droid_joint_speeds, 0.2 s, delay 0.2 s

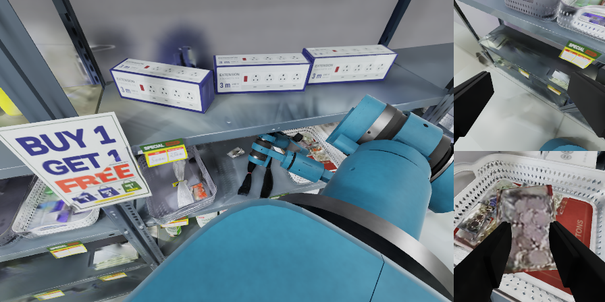R joints 102 -67 72 100 -25 -123 -78, 243 -737 114, -14 -75 -64, -98 19 -1, 35. L joints -98 -63 166 -123 36 87 -76, 487 300 117, 78 0 -62, 0 -100 0, 72. Torso joints 414. Base. Head -49 46. Camera 40 -44 772, 46 -52 -72, -75 -66 0

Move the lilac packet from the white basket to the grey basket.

[0.03, -0.02, -0.14, 0.02, -0.08, -0.04, -0.02, 0.81, 0.00, 0.00, 0.00, 0.00, 0.00, 0.00, 0.00, 0.00, 0.000, 0.000, 0.000, 0.00, 0.00, 0.00]
